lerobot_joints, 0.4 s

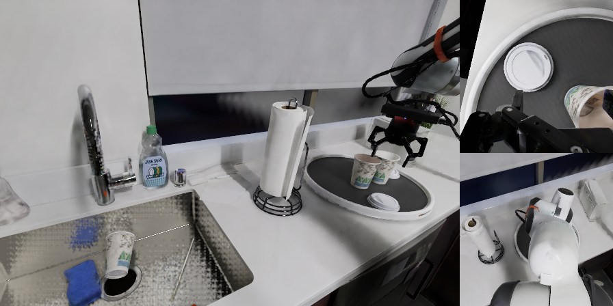R joints -2 16 -22 -111 19 116 35, 542 -178 153, -6 23 -97, 93 36 3, 83. Camera 125 554 450, 85 -35 -40, -37 -93 5
{"j1.pos": -1.9, "j2.pos": 15.7, "j3.pos": -22.2, "j4.pos": -110.7, "j5.pos": 18.7, "j6.pos": 115.7, "j7.pos": 34.7, "grip.pos": 99}

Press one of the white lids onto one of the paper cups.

{"j1.pos": 4.1, "j2.pos": 5.5, "j3.pos": -22.5, "j4.pos": -129.3, "j5.pos": 2.4, "j6.pos": 134.7, "j7.pos": 39.1, "grip.pos": 100}
